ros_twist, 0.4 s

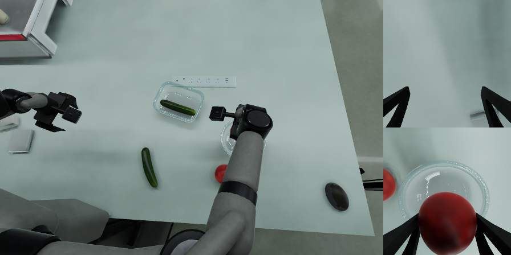R 482 -435 131, -1 1 -100, 100 4 -1, 62. L 336 173 140, -1 0 -100, -100 2 1, 89. Base. Camera 247 -376 758, 29 16 -94, 32 -95 -6

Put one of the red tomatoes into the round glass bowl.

right_twist: {linear: {x: 0.009, y: 0.001, z: -0.026}, angular: {x: -0.01, y: -0.05, z: 0.02}}
right_gripper: {position: 0.059}
left_twist: {linear: {x: 0.000, y: 0.000, z: 0.000}, angular: {x: 0.00, y: 0.00, z: 0.00}}
left_gripper: {position: 0.089}
cmd_vel: {linear: {x: 0.000, y: 0.000}, angular: {z: 0.000}}
